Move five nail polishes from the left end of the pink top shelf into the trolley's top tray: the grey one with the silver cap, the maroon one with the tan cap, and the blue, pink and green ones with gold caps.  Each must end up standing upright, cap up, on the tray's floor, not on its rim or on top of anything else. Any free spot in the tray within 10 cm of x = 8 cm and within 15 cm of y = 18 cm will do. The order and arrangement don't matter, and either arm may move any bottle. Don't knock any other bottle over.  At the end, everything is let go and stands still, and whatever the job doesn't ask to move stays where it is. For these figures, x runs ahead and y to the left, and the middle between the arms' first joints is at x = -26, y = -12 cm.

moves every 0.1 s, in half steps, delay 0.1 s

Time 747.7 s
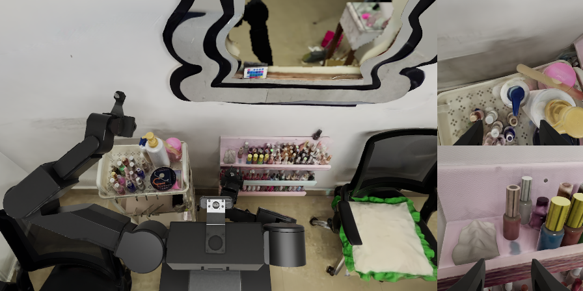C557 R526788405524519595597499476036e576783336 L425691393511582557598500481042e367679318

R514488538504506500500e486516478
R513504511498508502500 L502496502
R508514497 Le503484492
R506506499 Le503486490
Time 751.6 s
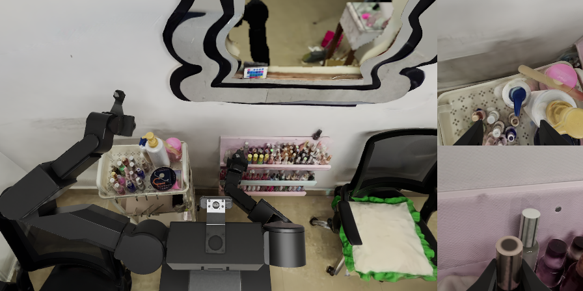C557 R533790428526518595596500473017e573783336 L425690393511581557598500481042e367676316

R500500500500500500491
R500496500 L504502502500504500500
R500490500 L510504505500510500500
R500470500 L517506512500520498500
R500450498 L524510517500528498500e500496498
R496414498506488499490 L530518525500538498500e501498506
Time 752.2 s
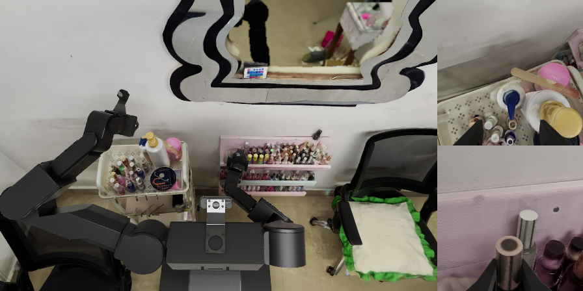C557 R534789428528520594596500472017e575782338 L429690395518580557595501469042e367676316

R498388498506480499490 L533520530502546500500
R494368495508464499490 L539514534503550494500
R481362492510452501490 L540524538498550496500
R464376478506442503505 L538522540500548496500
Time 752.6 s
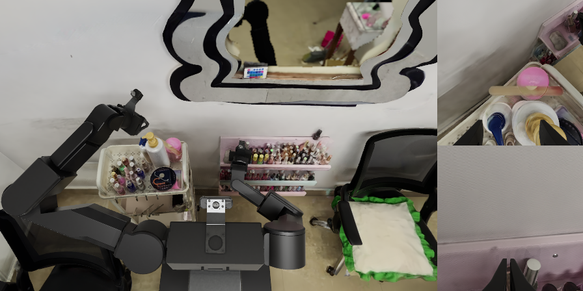C557 R532770429511520597599499489001e585774344 L438693399538579548577502436042e369676320

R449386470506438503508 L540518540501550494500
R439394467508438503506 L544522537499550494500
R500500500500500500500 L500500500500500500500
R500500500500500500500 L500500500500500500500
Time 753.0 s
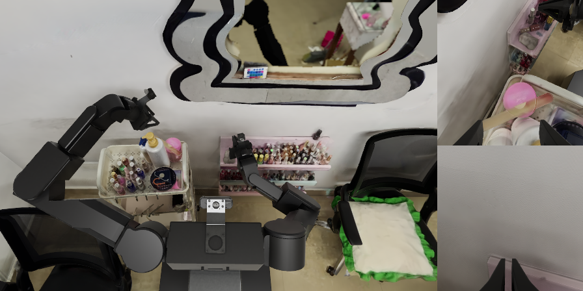C557 R523751426475518595597500525005e598764347 L446696405553578534554500416042e372676329

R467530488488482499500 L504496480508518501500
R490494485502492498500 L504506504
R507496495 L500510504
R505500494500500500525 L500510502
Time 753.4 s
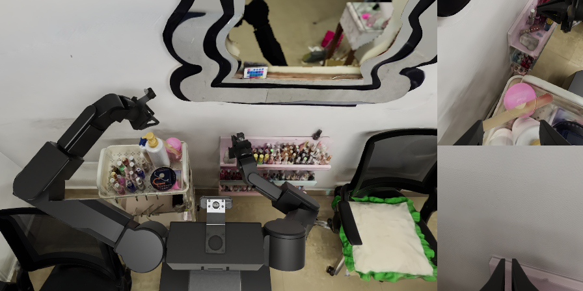C557 R520754425471521593596501529005e597764347 L447694403554577534550504413042e372675329

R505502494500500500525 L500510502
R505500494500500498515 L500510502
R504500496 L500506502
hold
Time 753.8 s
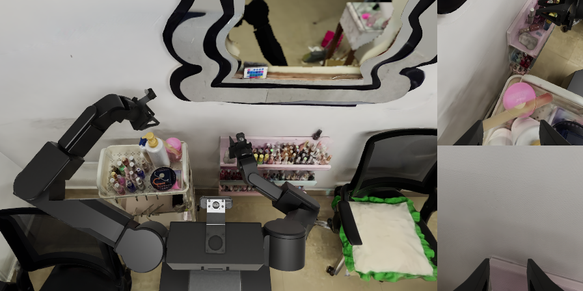C557 R521753425471521594596501529029e598763347 L447695404554577533550503413042e372676330

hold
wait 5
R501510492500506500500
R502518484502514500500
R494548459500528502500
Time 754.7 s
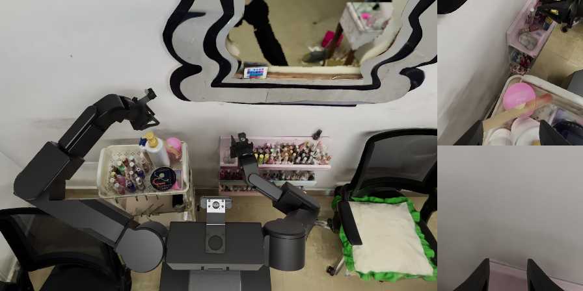C557 R525753425479518596598499522029e595766346 L447695404554577533550503413042e372676330

R484572440496540504500
R472596425493548505500
R480604425496558502500
R487622450490558499496
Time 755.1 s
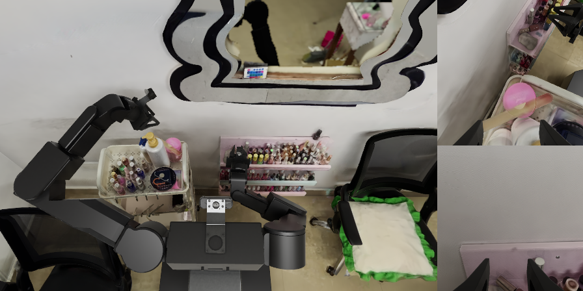C557 R526761413511513599599501489029e583775343 L447695404554577533550503413042e372676330

R491628473488556499500
R513600511492552497500e383550443
R522578541490544499500e404524478
R527546553490532501500
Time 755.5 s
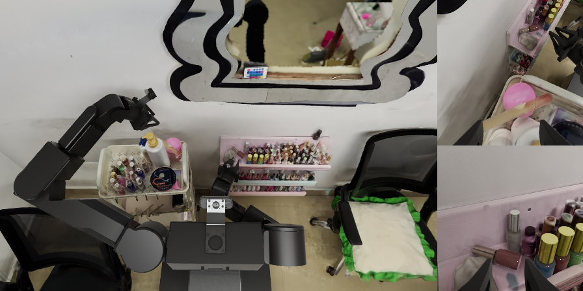C557 R526778409545514588589502455025e562787334 L447695404554577533550503413042e372676330

R522520559494520499500
R522488563500512498500
R520480558500508498500e472492517
R512486541e470502497
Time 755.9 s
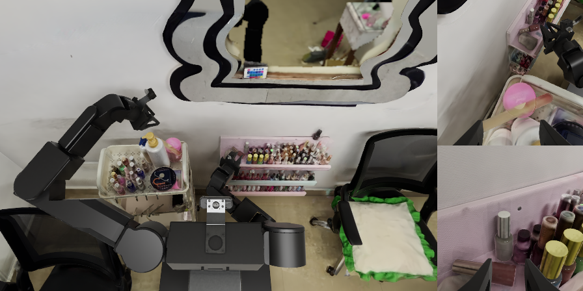C557 R531781420556515582583499444025e555785338 L447695404554577533550503413042e372676330

R505500525495504508500
R501508510
R501506506
R499502506
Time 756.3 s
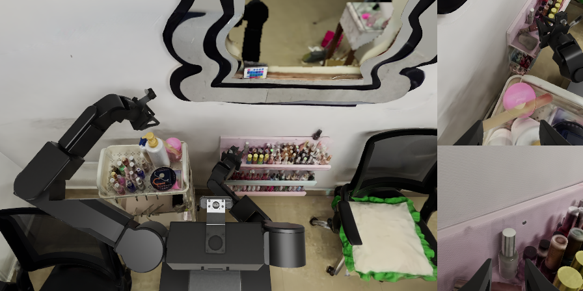C557 R533779424556517581582500443025e553785338 L447695404554577533550503413042e372676330

R499502506
R500502504
R500502504
R500500504
R500500504
hold
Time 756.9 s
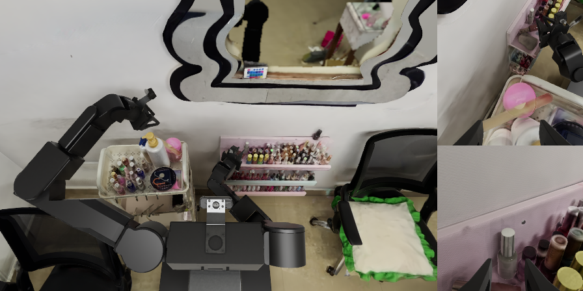C557 R533780424557517581582500442025e553785338 L447695404554577533550503413042e372676330

hold
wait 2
R501508506
R505516513
R517528526
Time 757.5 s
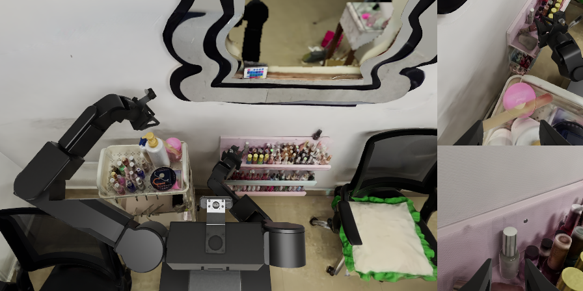C557 R533781426556518581582501443025e553785339 L447695404554577533550503413042e372676330

R526542537e494500499
R532534540e494502497
R537534532496506502500
R523520527
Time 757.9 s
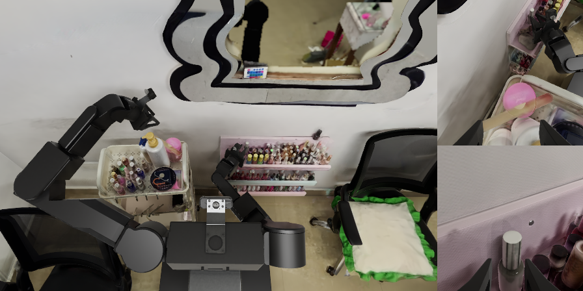C557 R538787432556518581582501443025e552785340 L447695404554577533550503413042e372676330

R521508526
R514504516
R511504509
R506502503
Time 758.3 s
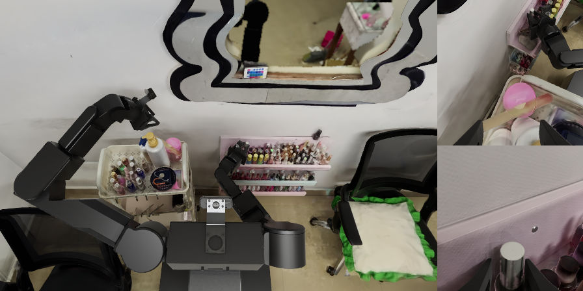C557 R541789437557518580582500442025e552784341 L447695404554577533550503413042e372676330

R504500500
R502500500
hold
R502500500500500498482
R502500500500500498482
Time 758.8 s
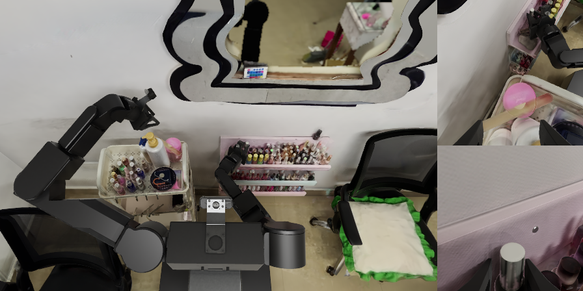C557 R541789437557518580582500442021e553784341 L447695404554577533550503413042e372676330

R502500500502500498491
R502500500502500498492
R502502498500500500492
hold
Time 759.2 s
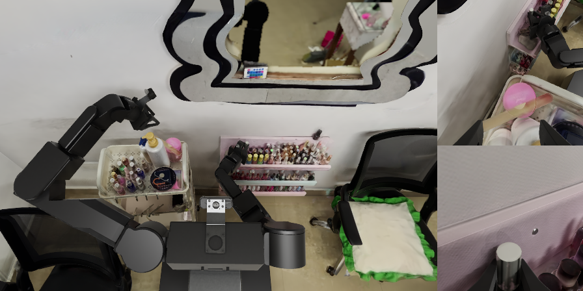C557 R542789437557517580582500442016e553784341 L447695404554577533550503413042e372676330

R500496498 L502502500
R498490498 L504502500500502500500
R496468498 L514506501498508500500
R496448498 L520508504498512500500
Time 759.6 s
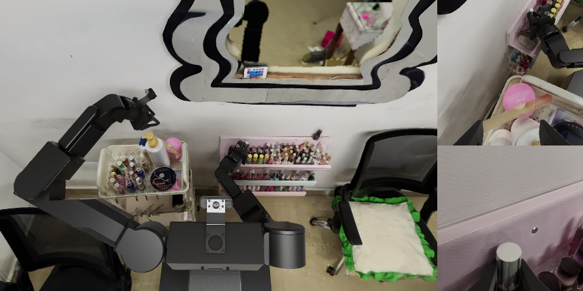C557 R542789436558520579581499441016e554783342 L448696404555577532548503412042e373676331

R494406503506486499490 L527510507498516498500
R495374508508476499490 L533510508500518498500
R490354501512460497490 L539514510498522498500
R477356494510448499490 L545516513498526500500
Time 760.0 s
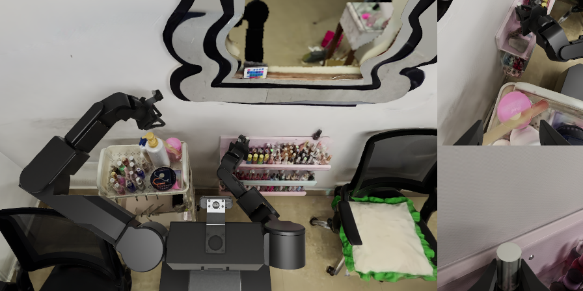C557 R541776437549522585587498451016e562780345 L453698404558577525537502407042e375676336

R454372477510438501490 L551518515498528498500
R441386470510432503490 L557518516498530498500
R426400458510430503490 L557520516498532498500
R424408454510432503490 L556520518498532498500
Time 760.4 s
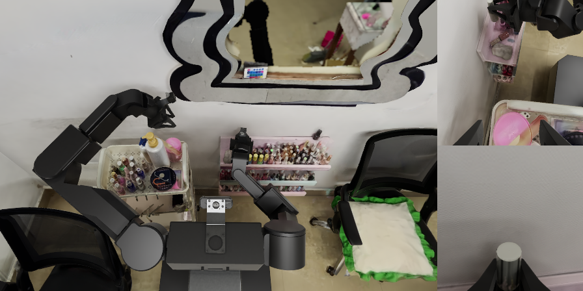C557 R529755433502522598600500498016e582773347 L466703406563577509512502401042e383676348

R420414453510432503490e569450515 L552518518496528498500
R424414454510432501490e566442521 L550516517496524498500
R428414454508432497490 L547516515498522498500
R430418456506434501490 L543516513498518500500
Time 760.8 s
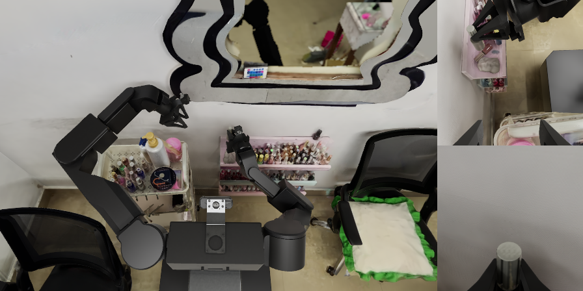C557 R514743426459521589591501542016e593765349 L475706408564577496493501400042e392676358

R434418461508436503490 L537514510498514500500
R439420465508438501490 L536512506500512498500
R441428472504440500490 L530512503500508498500
R442434480502440500490 L524514503
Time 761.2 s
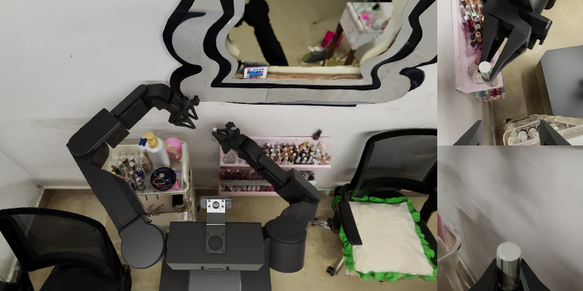C557 R495727413417518552553500585016e598752357 L484709409563576489482500402042e399678365

R447442486502448500490 L518510500
R448450493502454500490 L514508497
R457470491500468500490 L511508495
R472488501498482500490 L511508493
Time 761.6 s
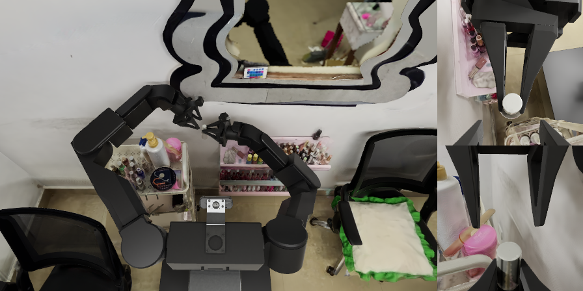C557 R487717409404517524524498597016e596743365 L486711410564576489483500401042e401679367

R488500499496490500490 L509508493
R494502503e499488506 L509506491
R494500499 L505504490
R496500498 L505504490
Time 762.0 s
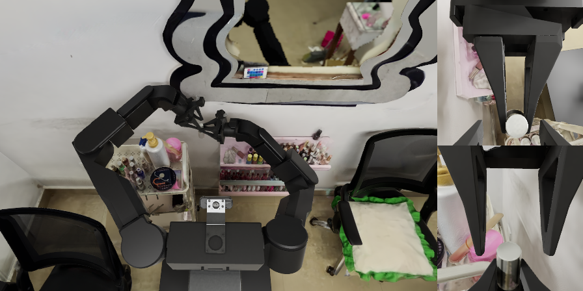C557 R485716409403518518518499598016e593741368 L487711410564576489483500401042e401679367

L503504492
L503502492
L503502494
L502500496
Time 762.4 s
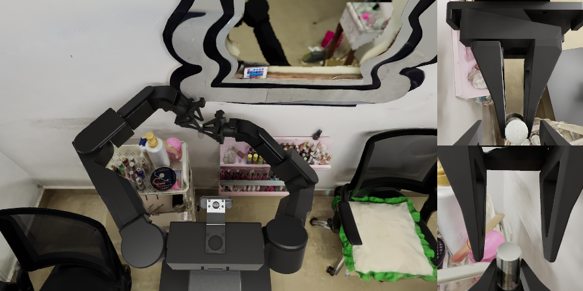C557 R484716409403518517518500598016e593740368 L487712409564576489482500402042e401679367

hold
hold
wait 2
L500500500500502500466
L500500500500502500466
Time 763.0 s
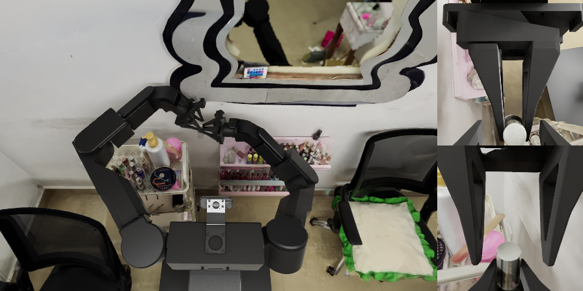C557 R484716409403518517517500598016e593740368 L488712409563576488482500402035e401679367

L500500502498500500479
L500500504498498500493
L498500502500498500493
L498500502500498500493
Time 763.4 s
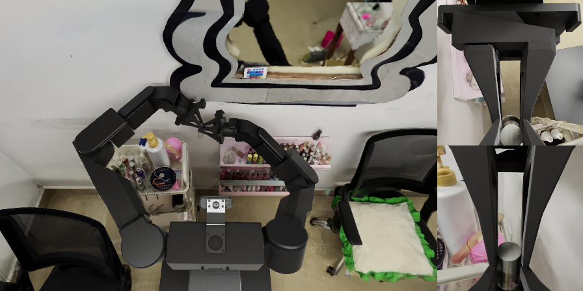C557 R484716409403518517518500598016e593740368 L488712408563577488481501402016e401679368

R500500500500500500515
R498500500500500500515
R500500500500500500513
hold
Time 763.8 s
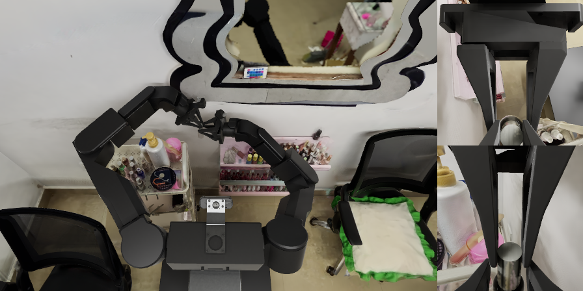C557 R484716409403518518518500598029e593740368 L488712409563577488482500402016e401679368

hold
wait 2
R508502497 L492498501
R519504496 L484498502
R541514492500506500508 L455496509
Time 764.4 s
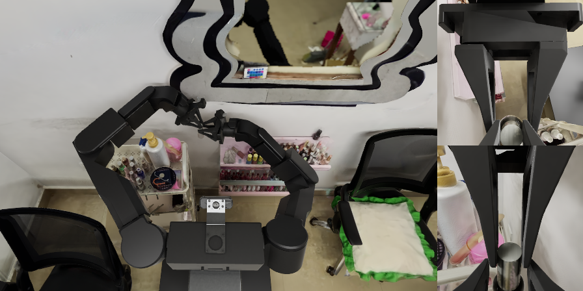C557 R485716409403518517517500598029e595740366 L487712408563577488480501402016e400680367

R559524490500512500508 L426494516500494498490
R564548481500528500507 L388494530500484498490
R561564478500544498500 L366496532498480498490
R547578455500550500500 L354498533500476500490
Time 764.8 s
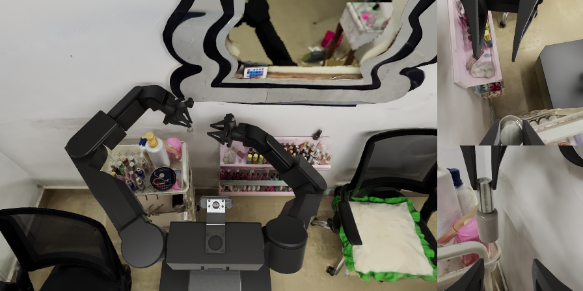C557 R497724410409519538539500592038e602746358 L470712410563577489483500401016e394681362

R537580450502556502500 L350498532500476500490
R528584443500556504500 L349498524500476498490
R524586442500558502500 L349496522502472498490e459480445
R516590441496556504500 L352496509502470498490e458476437
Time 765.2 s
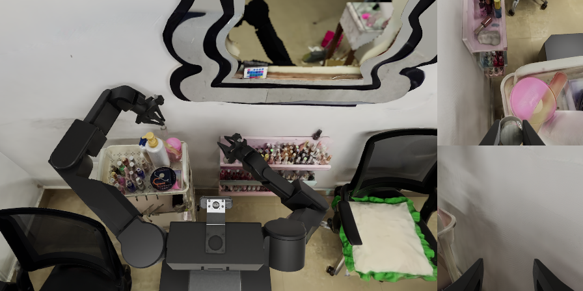C557 R508738407435517574575497566039e603760345 L447714414564577495494499400016e385682353

R512592445495556508500 L351498500502470502490
R517596454493558505500e420590437 L382506476502474498490
R519606458492560503500e413582432 L406516460502476500490
R522608466492562501500 L446518444502488500490e454512425
